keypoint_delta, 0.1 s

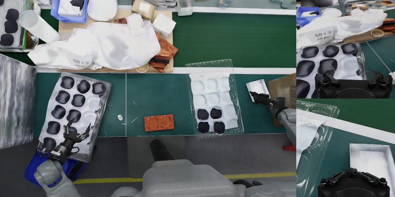R 755 1107 135, -14 83 54, 95 -5 32, 2. L -305 940 -49, 25 61 75, 94 1 -33, 89. Camera 1128, 5 100 8, 100 -5 0

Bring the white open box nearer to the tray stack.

R497455499504500502495500499 L500500500500500500500500500
